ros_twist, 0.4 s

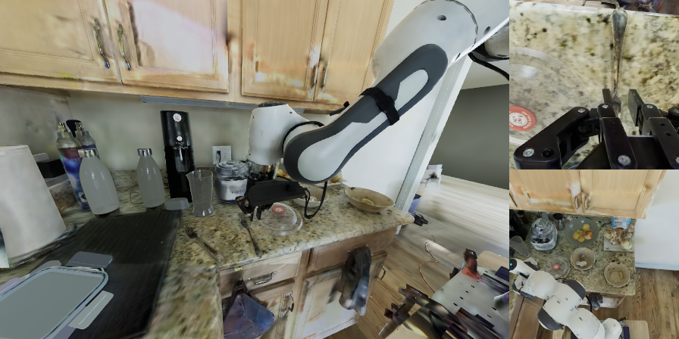R 451 488 95, 20 -2 -98, 2 100 -1, 23. Camera 83 654 392, 87 -38 -31, -38 -92 4

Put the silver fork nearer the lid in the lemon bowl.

twist: {linear: {x: 0.028, y: 0.002, z: -0.078}, angular: {x: 0.01, y: -0.01, z: 0.01}}
gripper: {position: 0.023}
